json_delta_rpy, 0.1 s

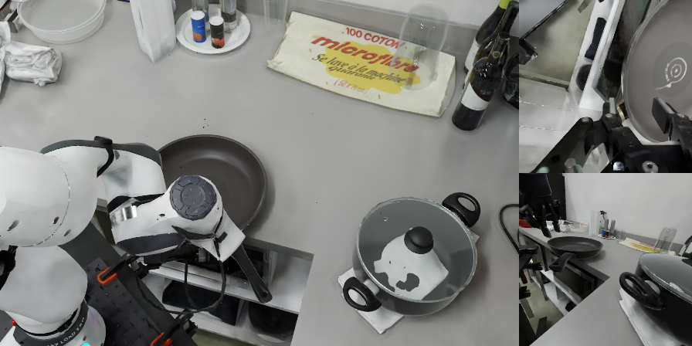R 318 -49 136, 20 28 -94, 59 73 35, 44. Camera 7 -547 1151, 40 43 -81, 73 -68 1

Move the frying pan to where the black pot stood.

{"done": true}
